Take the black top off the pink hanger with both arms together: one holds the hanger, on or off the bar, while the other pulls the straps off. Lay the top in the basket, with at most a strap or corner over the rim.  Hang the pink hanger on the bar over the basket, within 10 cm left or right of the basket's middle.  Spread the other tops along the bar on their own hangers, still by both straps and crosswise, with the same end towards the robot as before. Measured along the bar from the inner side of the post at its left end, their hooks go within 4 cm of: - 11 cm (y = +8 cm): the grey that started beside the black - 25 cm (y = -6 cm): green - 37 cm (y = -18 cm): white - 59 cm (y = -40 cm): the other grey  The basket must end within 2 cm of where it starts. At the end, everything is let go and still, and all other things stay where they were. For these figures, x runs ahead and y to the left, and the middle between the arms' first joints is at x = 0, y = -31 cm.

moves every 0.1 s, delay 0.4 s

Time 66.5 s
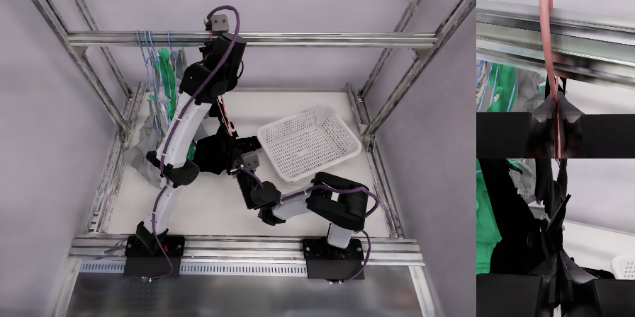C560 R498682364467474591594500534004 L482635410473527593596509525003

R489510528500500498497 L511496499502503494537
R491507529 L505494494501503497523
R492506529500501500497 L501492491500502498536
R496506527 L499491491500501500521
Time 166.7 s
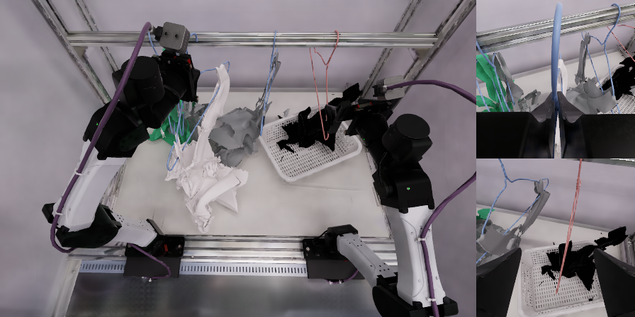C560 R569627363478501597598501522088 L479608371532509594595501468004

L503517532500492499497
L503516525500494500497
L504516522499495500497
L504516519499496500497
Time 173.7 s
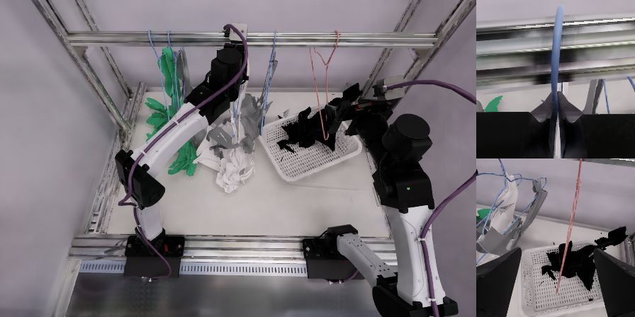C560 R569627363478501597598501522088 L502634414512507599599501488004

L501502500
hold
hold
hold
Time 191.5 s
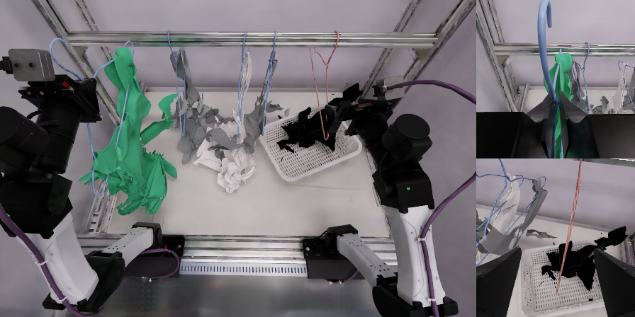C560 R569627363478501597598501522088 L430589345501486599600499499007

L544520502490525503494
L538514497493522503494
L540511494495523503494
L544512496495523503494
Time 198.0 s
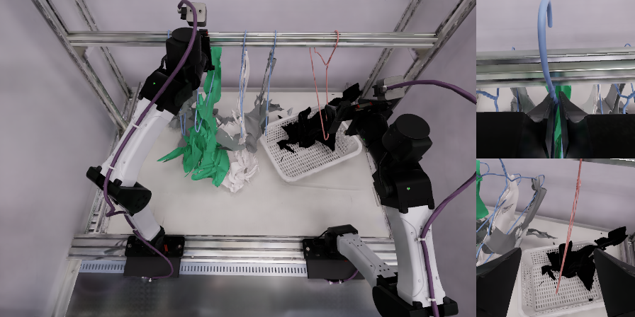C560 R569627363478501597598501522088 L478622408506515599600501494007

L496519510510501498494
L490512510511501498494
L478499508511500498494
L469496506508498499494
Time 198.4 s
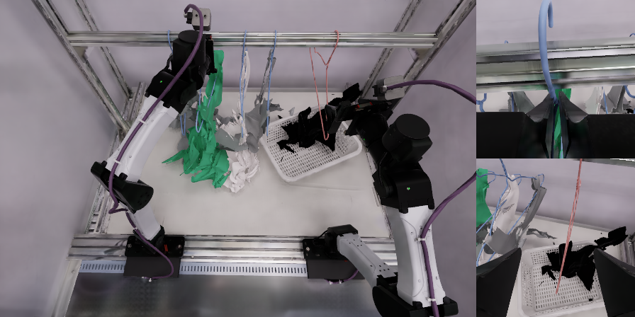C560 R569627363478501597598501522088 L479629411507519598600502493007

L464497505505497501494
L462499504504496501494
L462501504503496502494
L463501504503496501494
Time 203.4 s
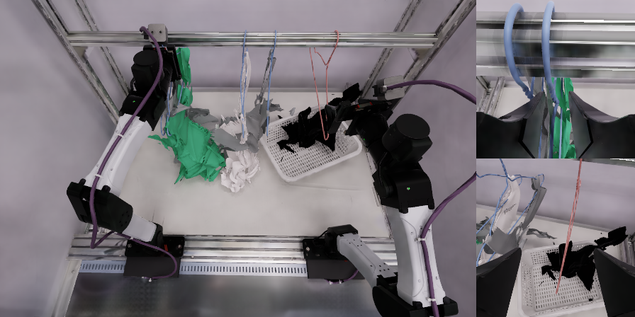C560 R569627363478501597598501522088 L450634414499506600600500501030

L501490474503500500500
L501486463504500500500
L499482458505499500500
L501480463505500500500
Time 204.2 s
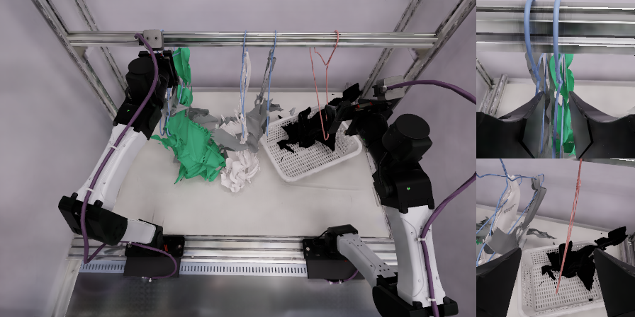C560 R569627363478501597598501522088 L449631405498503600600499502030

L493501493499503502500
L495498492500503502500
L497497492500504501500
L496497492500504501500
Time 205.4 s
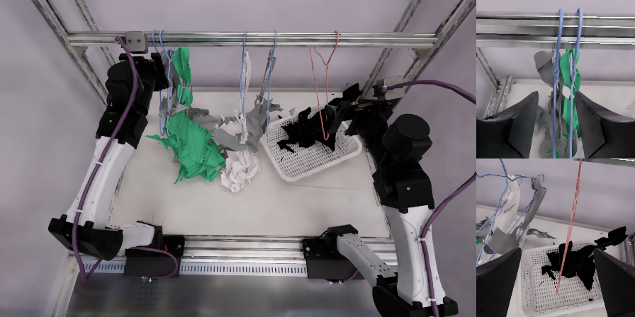C560 R569627363478501597598501522088 L444626398499502600600499501044

hold
hold
hold
hold
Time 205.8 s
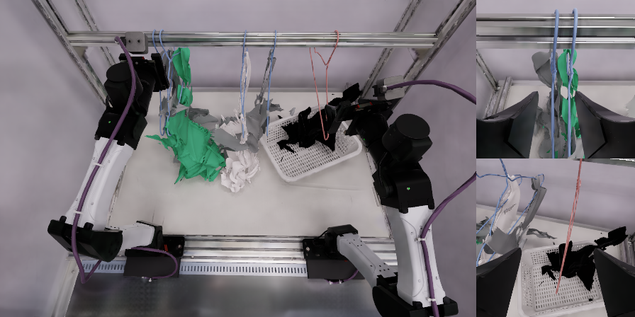C560 R569627363478501597598501522088 L444626397501501600600500499044

hold
hold
hold
hold
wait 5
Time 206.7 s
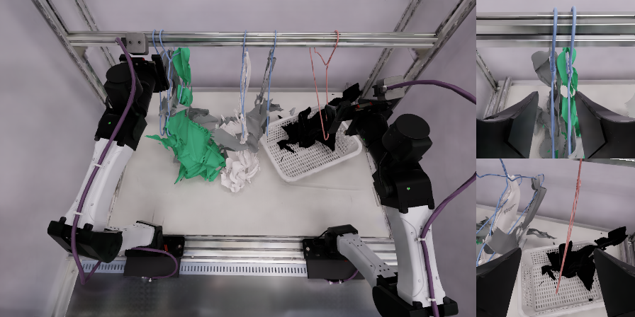C560 R569627363478501597598501522088 L444626397502501600600500498044

L497508510499498500491
L495515520499497500491
L494520528499497500488
L495522532499497500494
L498515524
L500506520
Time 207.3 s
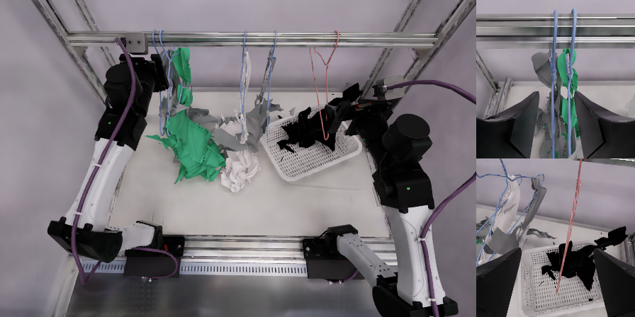C560 R569627363478501597598501522088 L444626397501500600600500499040

L501500516
L501499517
L502500514
L503498512
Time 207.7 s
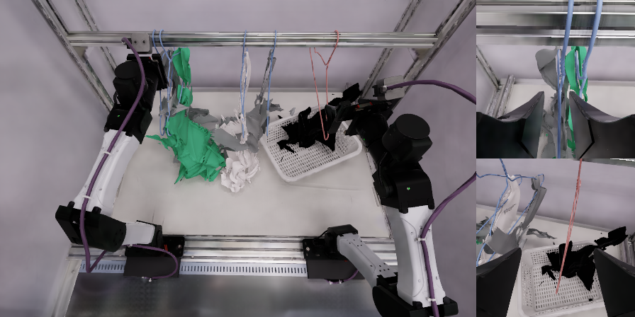C560 R569627363478501597598501522088 L442633406498503600600501502031

L503494510
L502492510
L502492511
L502491511
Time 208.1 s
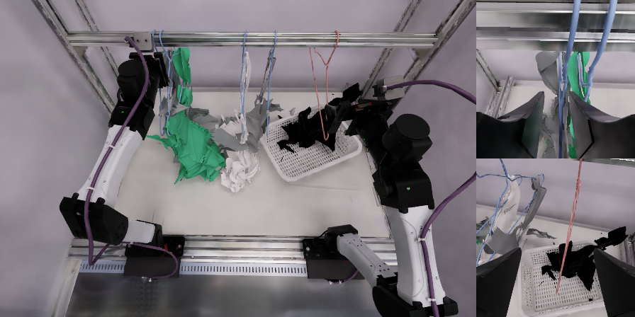C560 R569627363478501597598501522088 L442636410497503600600501503031

L503492510
L504492508
L504492505
L504493504
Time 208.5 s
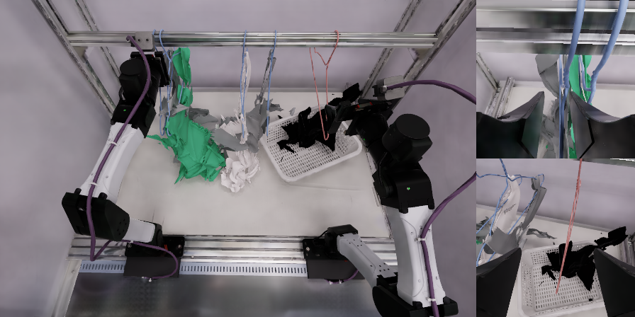C560 R569627363478501597598501522088 L441637412497503600600501503031

L504493503
L504493503
L504493503
L503494502
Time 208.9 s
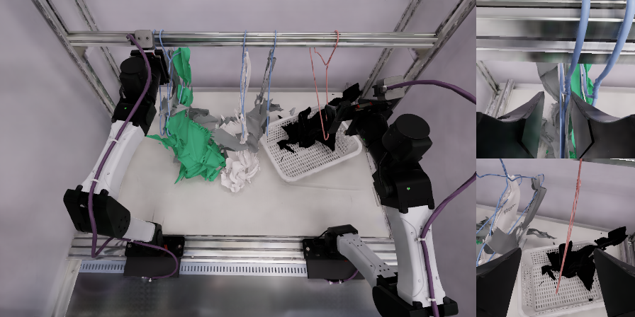C560 R569627363478501597598501522088 L441636414496502600600500504031

L502495500
L501498499
hold
L501502499
L500502499
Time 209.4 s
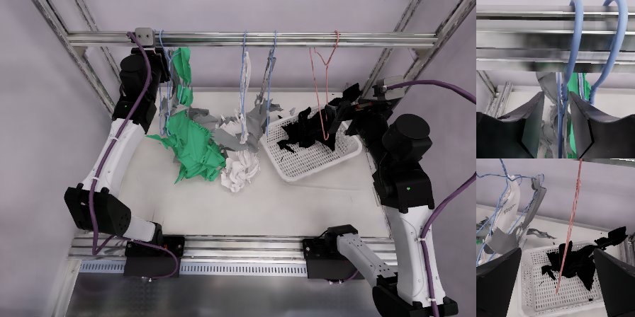C560 R569627363478501597598501522088 L442635415498501600600500502031

hold
hold
hold
hold
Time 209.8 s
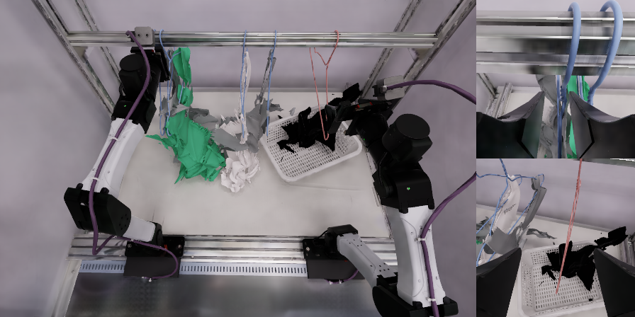C560 R569627363478501597598501522088 L442634415498501600600500502031

hold
L502499500500500500469
L504499499500500500469
L503499499500500500481
L502500500500499500495
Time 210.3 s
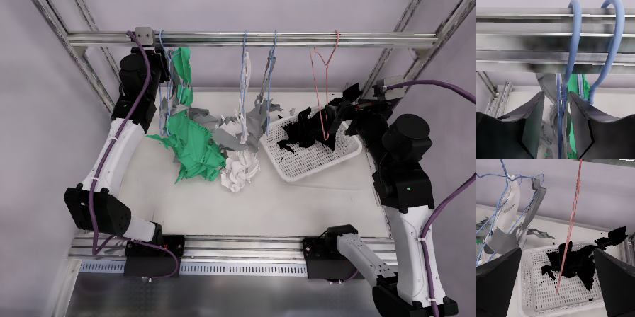C560 R569627363478501597598501522088 L442635415498502600600500502031

L501500500500499500495
L501499500500499500495
hold
hold
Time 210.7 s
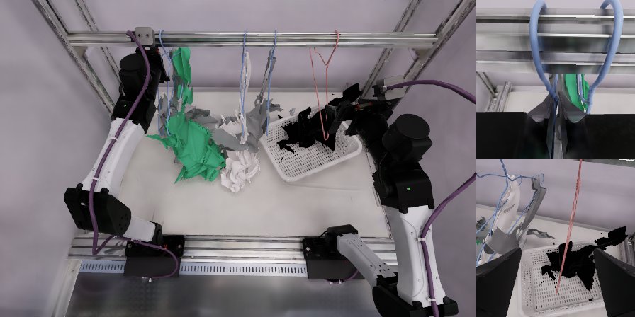C560 R569627363478501597598501522088 L442635415498502600600500502006

L494496499
L487491498
L475491499
L466492499
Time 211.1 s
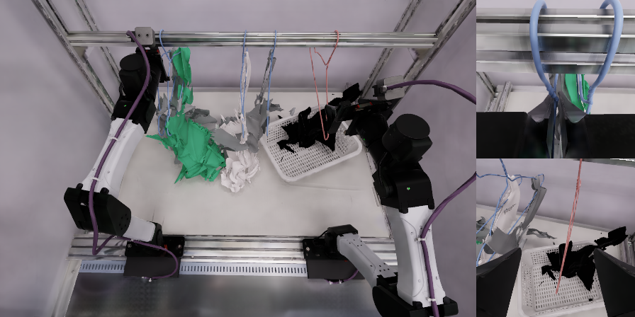C560 R569627363478501597598501522088 L442635415498502600600500502006

L457492500502499500495
L457492499
L460492499503500500495
L464492498503501500495
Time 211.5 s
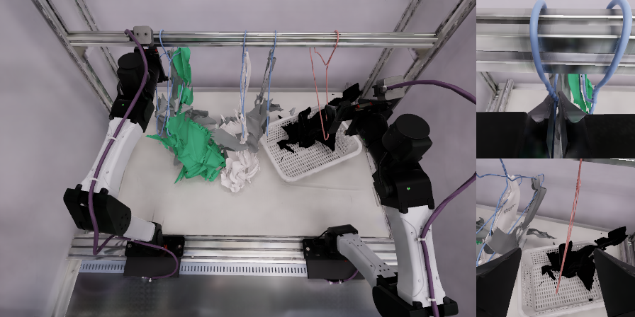C560 R569627363478501597598501522088 L439635414497504600600501503006

L475492498503502500495
L479492499503502500495
L482493499503502500495
L480493499
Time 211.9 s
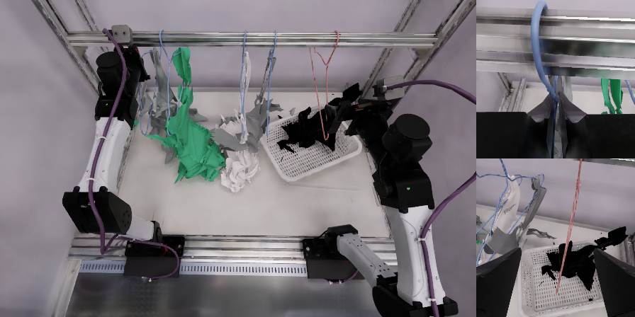C560 R569627363478501597598501522088 L425635415494504600600500506006

L480494500
L484494500
L486496501
L487497501
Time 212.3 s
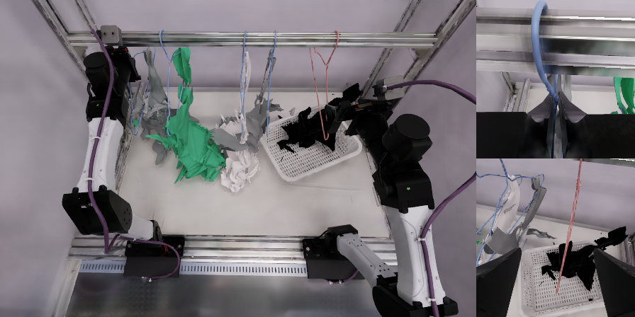C560 R569627363478501597597501522088 L420635415495504600600500505006

L485499501
L484500501503498500495
L485501501
L488501501
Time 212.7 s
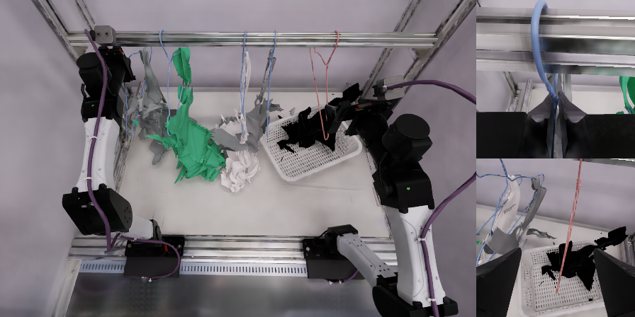C560 R569627363478501597597501522088 L417635415496504600600500504006

L491501502
L492501502
L493502502
L493501501
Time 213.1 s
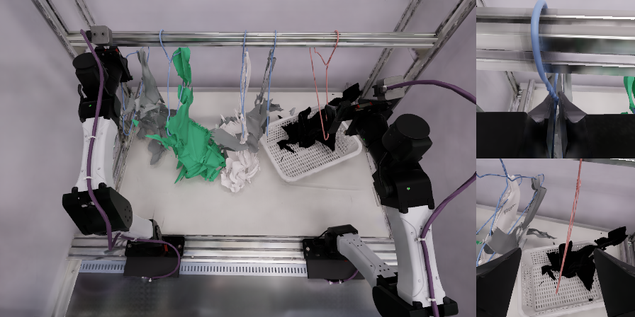C560 R569627363478501597597501522088 L414635415496503600600500504006

L496501501
L498501500
hold
hold
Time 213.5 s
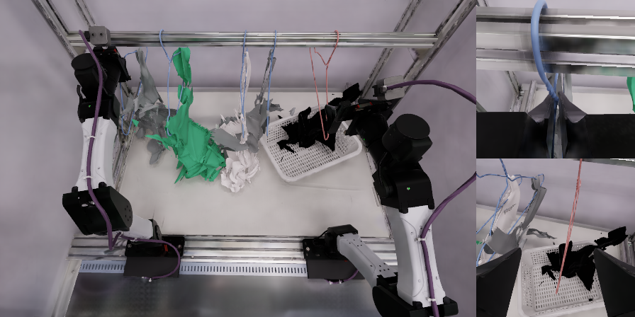C560 R569627363478501597597501522088 L413635415495502600600500505006

hold
hold
L500501499499500500523
L500501499499500500523
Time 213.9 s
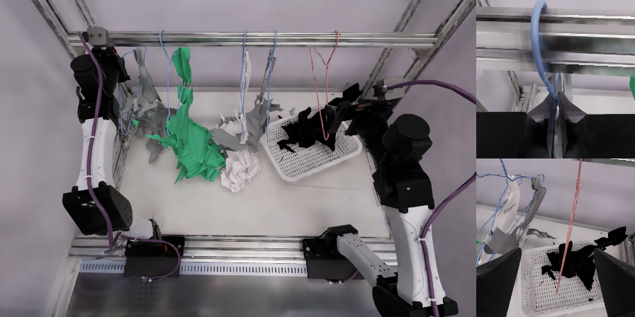C560 R569627363478501597597501522088 L412635415494501600600500506006

L500501499499500500521
hold
L502501500
L502501500
hold
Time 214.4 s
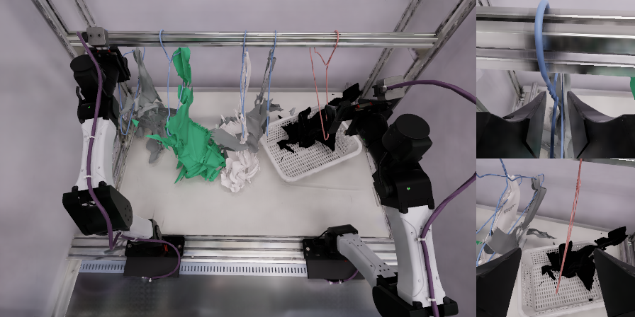C560 R569627363478501597597501522088 L411635415494501600600500506027

L502501500
hold
L502496486
L502491473
L503485461
L503479452
L506481452
L510488457
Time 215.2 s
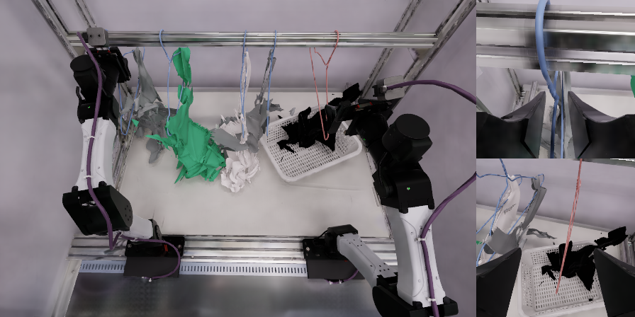C560 R569627363478501597597501522088 L412635415494502600600500506028

L524500472497503499500
L536508485496504499500
L542511494495504499500
L545513497495503499505
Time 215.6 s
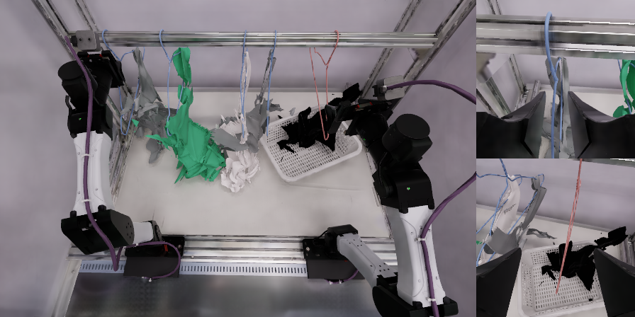C560 R569627363478501597597501522088 L413627401493498600600500507028

L540509497497500500505
L539505495498499500500
L525503495
L524502495499497500500
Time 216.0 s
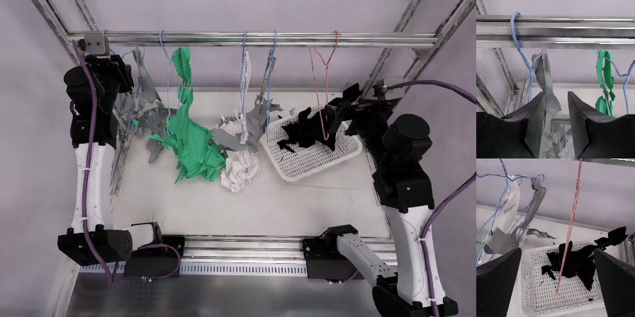C560 R569627363478501597597501522088 L424625396500499600600500500028

L526501496500497501500
L535499496500498501500
L529499497
L526499499501498500505
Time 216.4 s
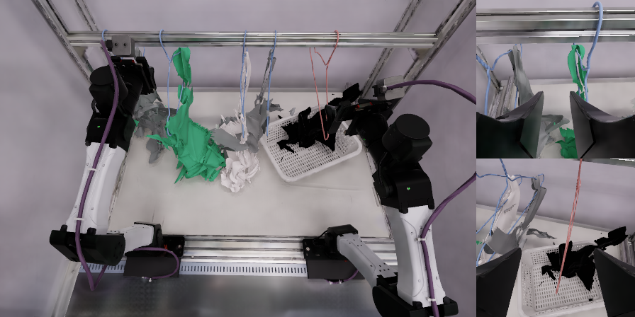C560 R569627363478501597597501522088 L438627396504501600600500496032

L526497501501497500505
L536495500501499500500
L531493501
L528490501503499500500
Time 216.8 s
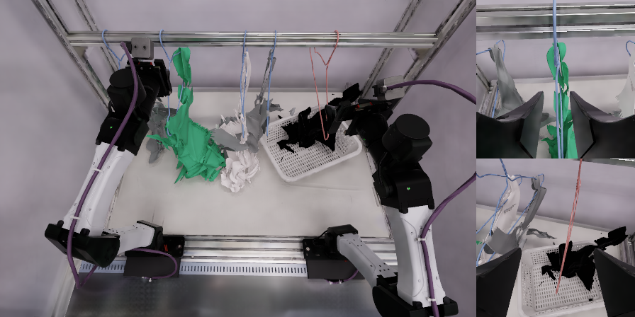C560 R569627363478501597597501522088 L449628394506502600600500494033

L528488500504498499500
L538486499504499499500
L531486499504500499500
L529487500504499499505
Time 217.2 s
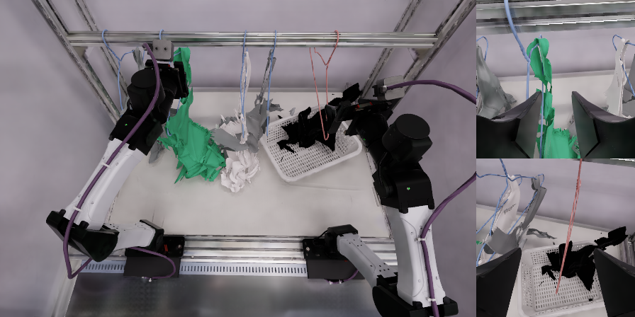C560 R569627363478501597597501522088 L460630394509505600600501491037

L529487500504498498505
L538484499504499498500
L532486499504500498500
L531489500503500498500
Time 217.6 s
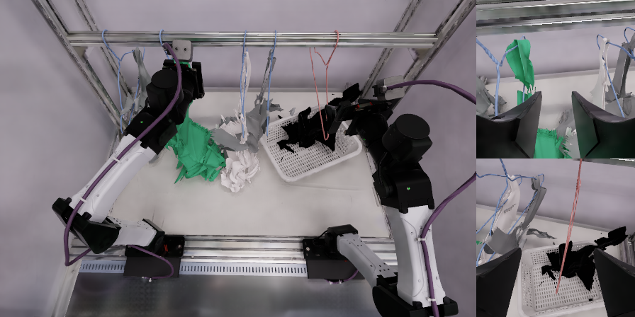C560 R569627363478501597597501522088 L471630393511505599599502489038

L530489500503499498500
L537486499504500498500
L533488498503501498500
L526492502
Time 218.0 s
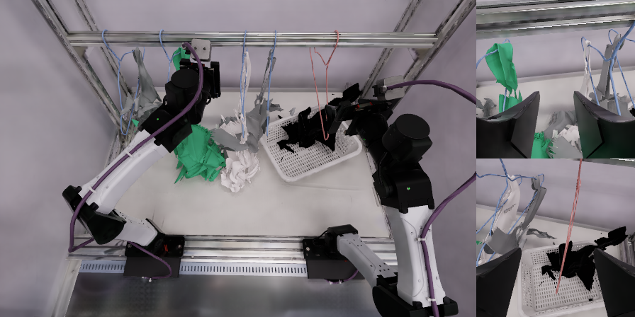C560 R569627363478501597597501522088 L482629393513504599599502487041

L519491505503498498500
L518489506503498498500
L519491505
L516492504
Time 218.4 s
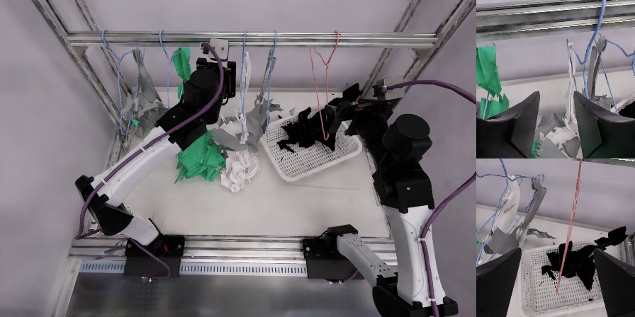C560 R569627363478501597597501522088 L493628393515504599599502485041

L513491503
L512492502
L511491501
L512492501
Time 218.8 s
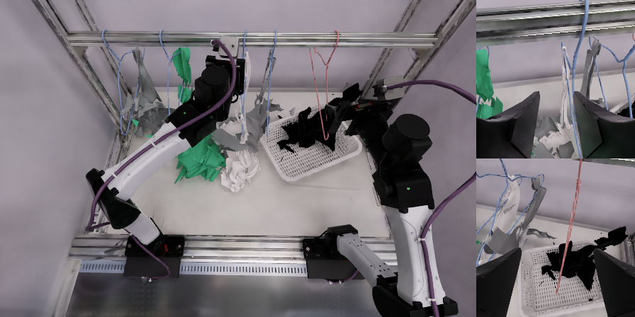C560 R569627363478501597597501522088 L498628395514503599599502486041

L512493501
L509493501
L506494500
L504494499
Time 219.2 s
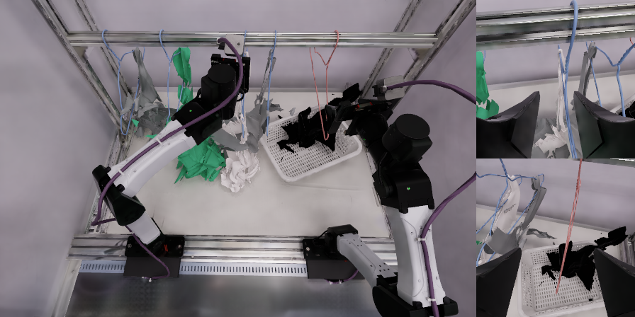C560 R569627363478501597597501522088 L501628396513503599599502487041

L503494498
L503494498
L503495499
L502496500
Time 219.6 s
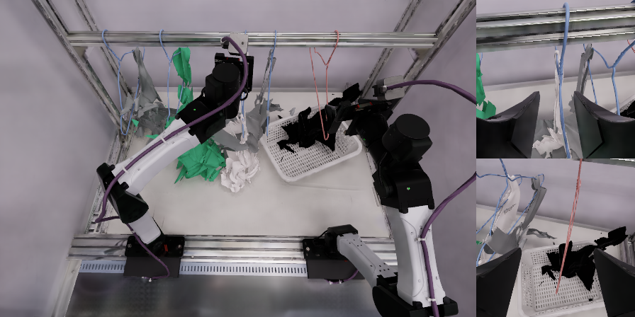C560 R569627363478501597597501522088 L503627397513502599599501487041

L501497501
hold
hold
hold
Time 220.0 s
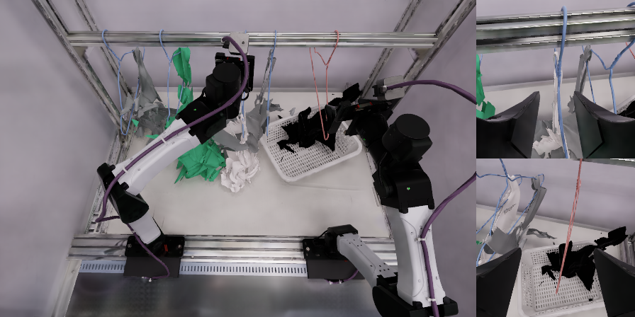C560 R569627363478501597597501522088 L503626396513501599599501487041

hold
L502508509500499501500
L505516518500497500500
L506522526500496500500
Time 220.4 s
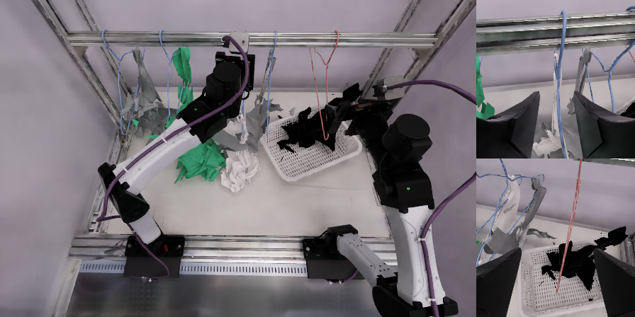C560 R569627363478501597597501522088 L503626397513501599599500487041

L505524529499496501500
L500517523499496501500
L495509522500497500500
L493501519501498498500
